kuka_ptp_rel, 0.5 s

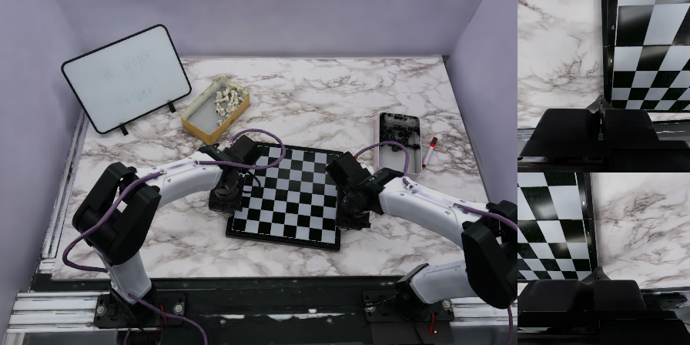R joints 34 79 41 -40 8 43, 187 -177 28, 24 0 -97, -16 -99 -4, 0. L joints -41 100 61 -42 -6 -29, 230 113 25, 18 -1 -98, -17 -99 -2, 0. Camera -169 45 953, 48 -1 -88, -2 -100 1

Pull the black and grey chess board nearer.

R: PTP_REL {A1 -2.27, A2 -4.22, A3 2.83, A4 -11.50, A5 2.90, A6 -3.54}
L: PTP_REL {A1 2.59, A2 -3.38, A3 2.56, A4 -9.12, A5 -3.30, A6 3.60}
